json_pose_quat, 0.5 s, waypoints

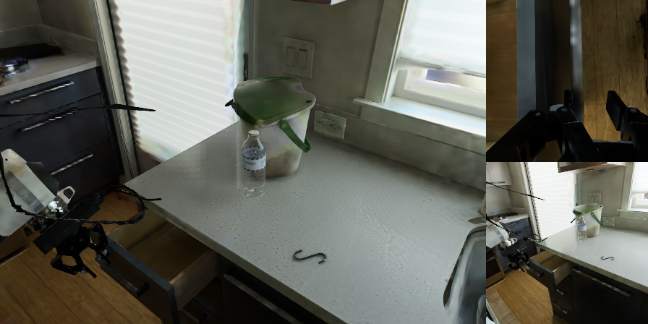R 326 185 -69, 27 -40 -88, -96 0 -30, 36. Camera 95 -484 638, 63 55 -55, 66 -75 0
{"arm": {"position": [0.326, 0.185, -0.069], "rotation": [0.039, 0.662, -0.706, 0.247], "gripper": 0.036}}

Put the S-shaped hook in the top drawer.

{"arm": {"position": [0.360, 0.176, 0.031], "rotation": [0.021, 0.416, -0.877, 0.240]}}
